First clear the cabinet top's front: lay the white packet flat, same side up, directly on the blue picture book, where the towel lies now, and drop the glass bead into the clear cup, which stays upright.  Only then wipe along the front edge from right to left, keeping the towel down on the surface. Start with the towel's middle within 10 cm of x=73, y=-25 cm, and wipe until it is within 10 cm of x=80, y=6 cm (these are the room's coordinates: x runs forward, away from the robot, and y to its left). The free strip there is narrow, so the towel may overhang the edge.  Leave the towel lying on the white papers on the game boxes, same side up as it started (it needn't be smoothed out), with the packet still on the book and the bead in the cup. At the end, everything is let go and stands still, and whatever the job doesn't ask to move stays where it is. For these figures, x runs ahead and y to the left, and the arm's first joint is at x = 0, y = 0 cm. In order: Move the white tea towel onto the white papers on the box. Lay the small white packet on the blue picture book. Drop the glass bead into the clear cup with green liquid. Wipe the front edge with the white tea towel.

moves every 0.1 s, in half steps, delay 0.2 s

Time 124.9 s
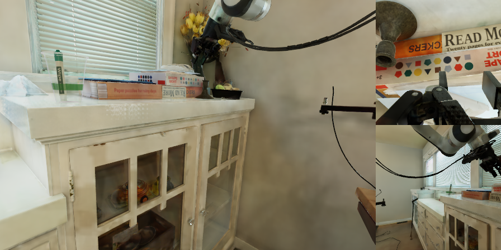C511 R509476469464581547420500439043e613410354

R578502546496506498500
R563500535498506498500
R563498539498506498500
R562498543498506498500
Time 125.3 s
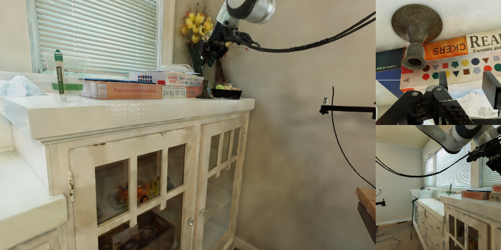C511 R518477477466582547419499442043e614410356

R570498553498506498500
R556496544
R558498550498506498500
R556502554498506498500
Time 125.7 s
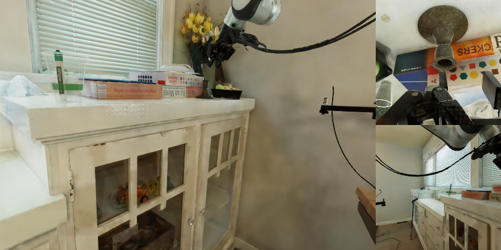C511 R527477483468583547417500444043e616410357

R563504565498508498500
R551504556
R549514560500506498500
R549524562498508498500
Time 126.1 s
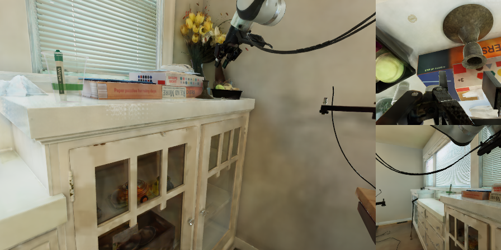C511 R536476490470583547415499447043e618411359

R545526559498506498500
R537548557
R526564552
R515562541
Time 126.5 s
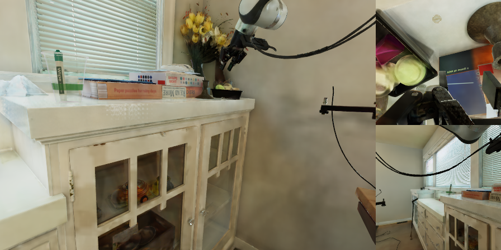C511 R544479497473584546413499450043e617413363

R505562536
R496556530
R494550525
R494542523504502504500
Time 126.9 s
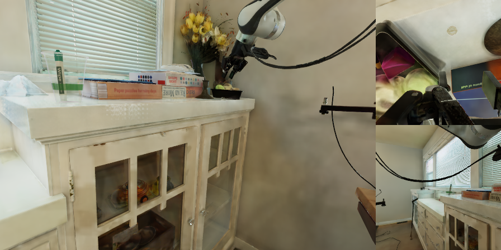C511 R547489501474586545413500450043e616416367

R496532520504502504500
R497526518506500504500
R497520518506500504500
R497520516
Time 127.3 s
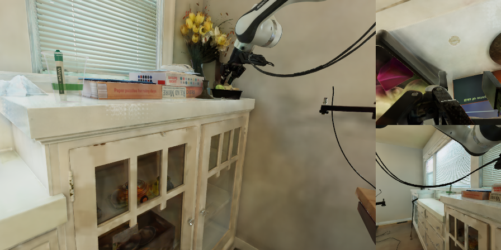C511 R546495503474586545413500451043e614418369

R499520514
R499522514
R499520512
R499514512
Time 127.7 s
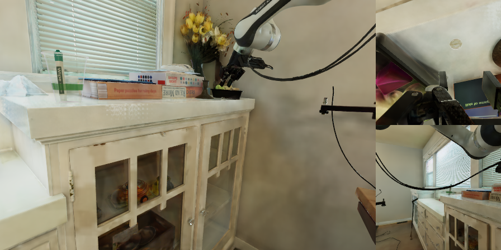C511 R545498504474585545413500451043e613419370

R499508510
R501504510
R501502510
R501502510
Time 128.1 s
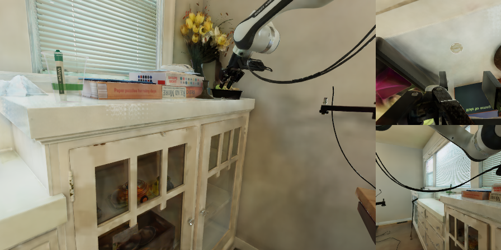C511 R545500504474585545413500451043e613420371

R501502510
R501502508
R502504504
hold
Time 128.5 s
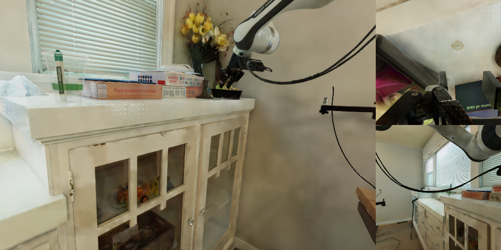C511 R545500505473584546413500451043e613420372

hold
hold
R500500496
R502500496
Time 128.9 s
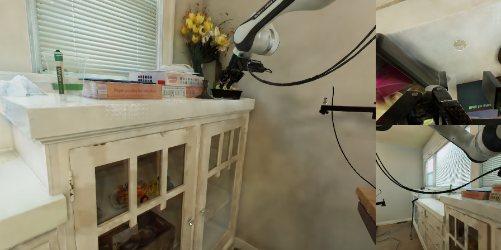C511 R545501506473584547413500451043e613421372

R502500496
R502500496
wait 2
R502498498
R502496498
R498516502
R496530506
R497532508
R495538512
R493540515
R495532512
R495530512
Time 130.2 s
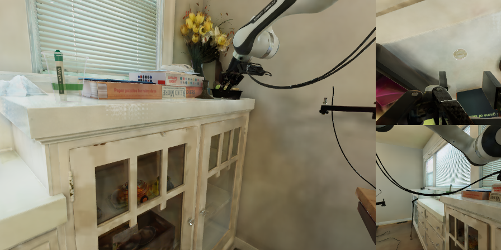C511 R545504505473584547413499451043e612422373

R495526510
R495524510
R497524510
R497524510
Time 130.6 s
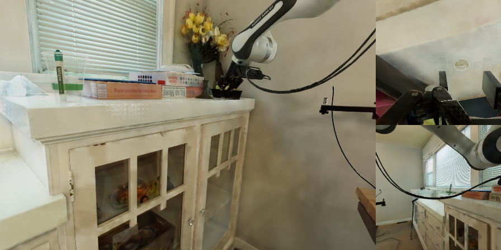C511 R545508506473584547413500451043e612423374

R497524508
R497520508
R497516508
R497510508
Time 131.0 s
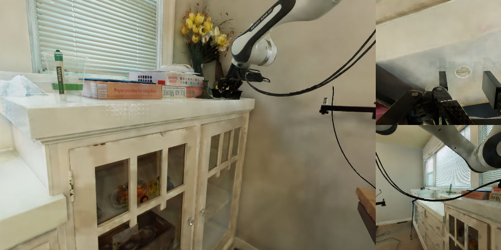C511 R545511506473584547413500451043e611424375

R497506508
R497506508
R497506508500500500460
R497504508500500500460
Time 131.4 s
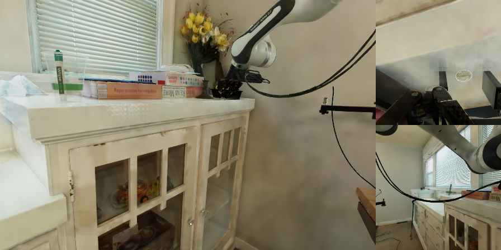C511 R545512506473584547413500451043e611425375

R497504508500500500460
R497500508500500500470
R496500506500500500479
R496500504500500500485
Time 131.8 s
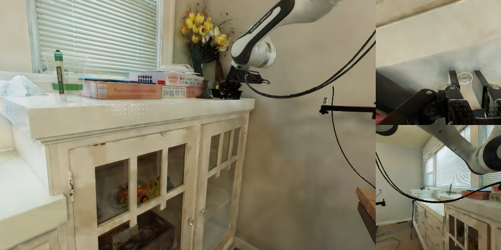C511 R545513506473584547413499451019e611425376

R498500502500500500485
R498500500500500500485
hold
hold
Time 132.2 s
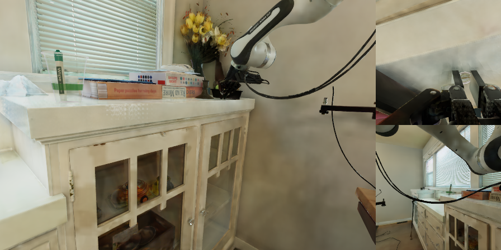C511 R544513507473584547413500451016e611426376

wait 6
R500500498498500500517
R500500498498500500517
R502500498498500500517
R502500500500500498509
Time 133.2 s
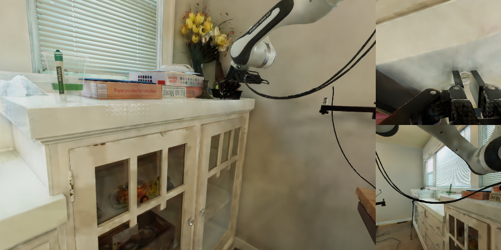C511 R544513507473584547413499451019e611426376

hold
hold
hold
hold
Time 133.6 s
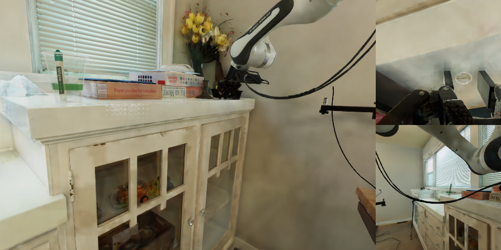C511 R544513507473584547413499451033e611426376

hold
hold
hold
hold
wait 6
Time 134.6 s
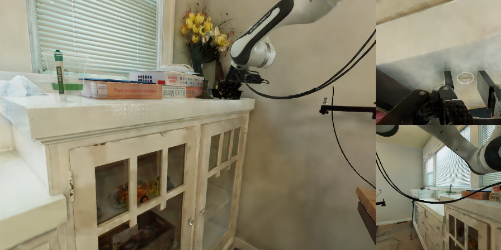C511 R545513507473584547413500451032e611426376

hold
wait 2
R498502504494502498500
R495504508490502497500
R493502513490502497500
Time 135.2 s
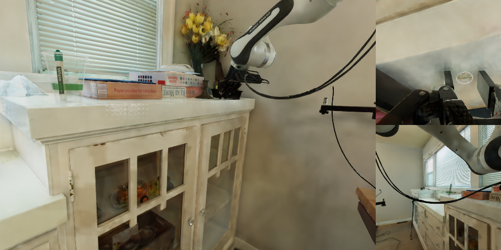C511 R545513507474584547413500450032e610426376

R493502515494502498500
R495504514
R497504510
R497504508
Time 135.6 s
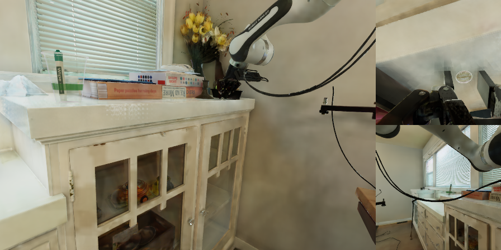C511 R544513507475587543413500450032e610427377

R498502506500502500468
R498502506500502500468
R500502504500500500471
R500502502500500500480
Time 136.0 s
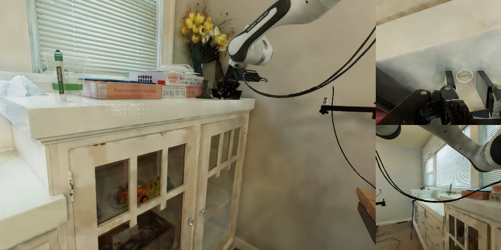C511 R544513508476587543413500451025e610428378

R502502502500500500485
R502502500500500500485
R502502500500500500485
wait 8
R503476492
R507448485
R512404475
R517362465
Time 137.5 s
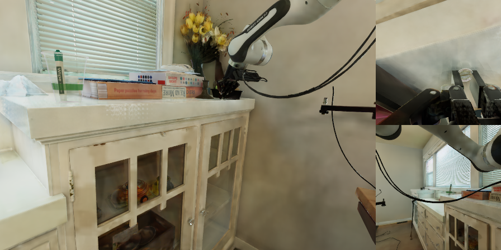C511 R544513509476587543413500451016e610428377

R516336451
R513330437
R491356416498496500490
R470388398498492500490
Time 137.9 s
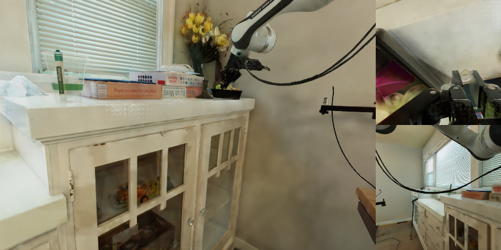C511 R545497507476587544413500451016e612423373

R451434392498490500490
R445466392498490500490
R446486398498490500490
R466492420498492502490
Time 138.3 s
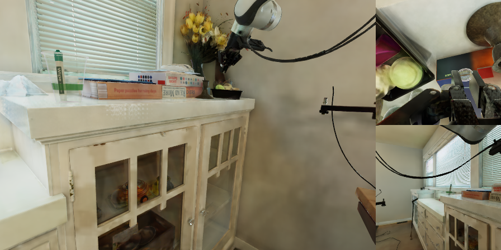C511 R539480497474586543415500448016e615415366

R464490425500492502490
R460486423502492504490
R449484414502490504490
R458484425502492504490
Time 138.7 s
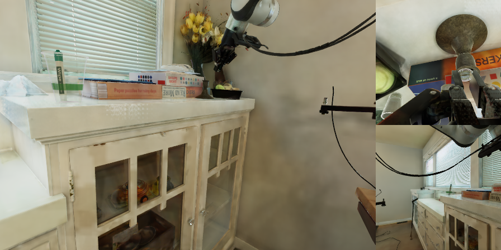C511 R531481487473587541417500444016e615413361

R458484423502492504490
R456482421502490504490
R449484414502490504490
R460484427502492504490
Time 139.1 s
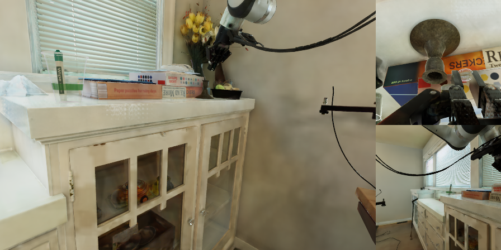C511 R523481478471587540420500440016e614411358

R458484425502490504490
R458482423502490504490
R451482416502488504490
R462482429500490504490
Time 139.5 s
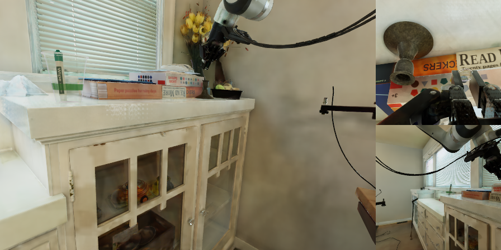C511 R515480469469587539423501437016e613410355

R460484425500490504490
R458484423500490504490
R451484416502488504490
R462484429502490504490
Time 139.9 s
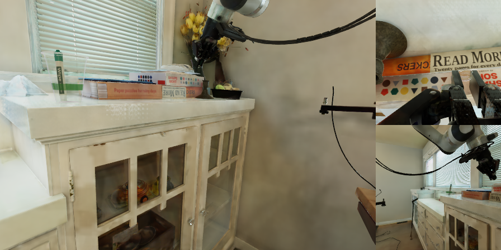C511 R507480461467587537426500433016e613410353

R460484425500490504490
R460482425500490504490
R451482418500488502490
R464482431500490502490
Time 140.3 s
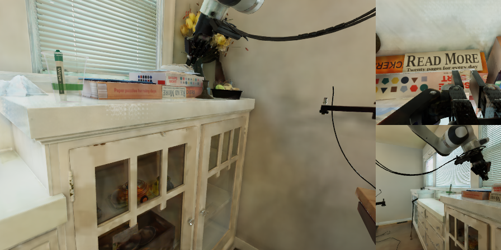C511 R499480452465587535430500429016e611409351

R460482427500490502490
R458482427500490502490
R451482420500488502490
R461482433500490502490
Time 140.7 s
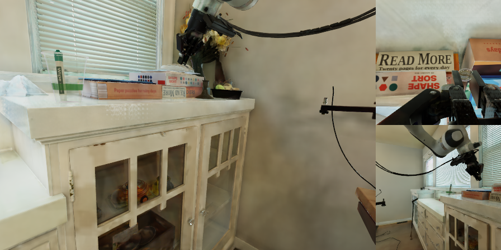C511 R491479442463587533433500425016e610409350

R459480433500490502490
R454480431500490502490
R444480424500488502490
R455482437500490500490
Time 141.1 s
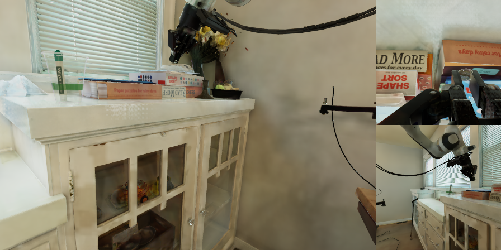C511 R484479433461587531438500422016e609409348

R451484438500490500490
R445486438500490500490
R436488431500488500490
R445490444500492500490
